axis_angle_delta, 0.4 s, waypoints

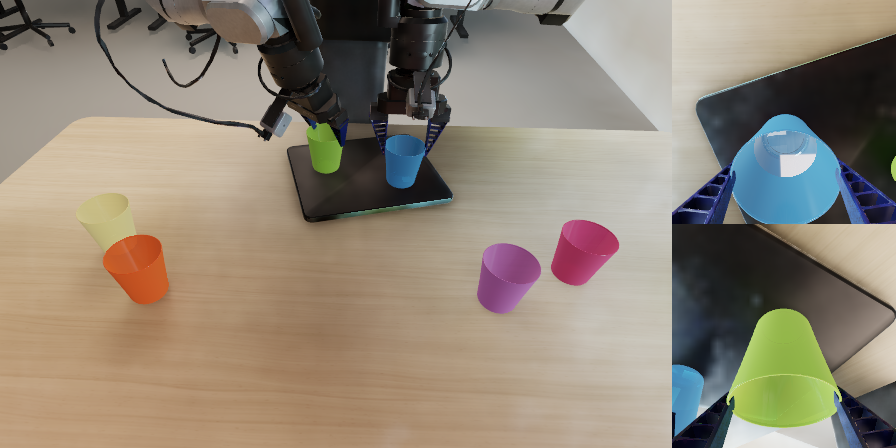R 261 -54 90, -24 24 -94, -69 -72 0, 77. L 308 96 89, 17 0 -98, 0 -100 0, 78. Camera 979 -6 497, -74 -3 -67, -5 100 1

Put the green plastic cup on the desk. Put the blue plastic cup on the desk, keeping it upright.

right position: -0.7 -1.6 3.1; rotation: -0.50 0.45 0.74 0.7; gripper: 6.0
left position: 0.1 0.7 2.7; gripper: 6.0
